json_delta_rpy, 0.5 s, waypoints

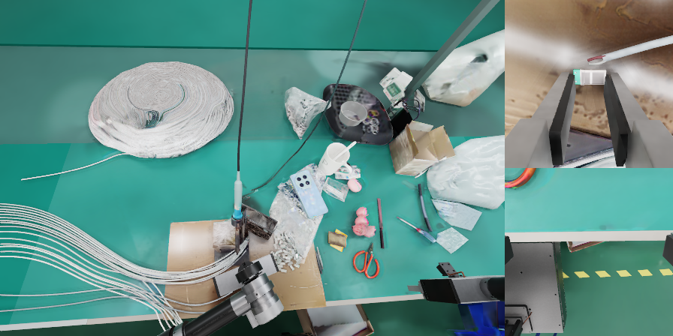R 394 -410 118, 1 1 -100, 0 -100 -1, 82. L 449 69 12, 0 0 -100, -31 95 0, 15. Camera 430 90 773, 44 -8 -89, -6 -100 6

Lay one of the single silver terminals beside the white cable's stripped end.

{"right": {"rotation": {"roll": 0.1, "pitch": 0.0, "yaw": 0.0}, "grip": 0.92}, "left": {"position": {"x": 0.7, "y": 0.4, "z": 0.1}, "rotation": {"roll": 0.1, "pitch": -0.1, "yaw": -0.3}, "grip": 0.37}}
